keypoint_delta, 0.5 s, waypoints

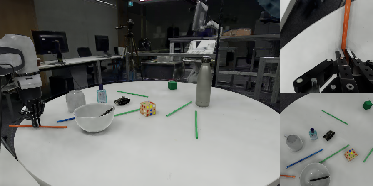R -422 311 639, 0 100 1, 8 -1 100, 8. Camera 326, -1 28 96, 100 2 0

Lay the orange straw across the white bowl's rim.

R521412498506499494495499503
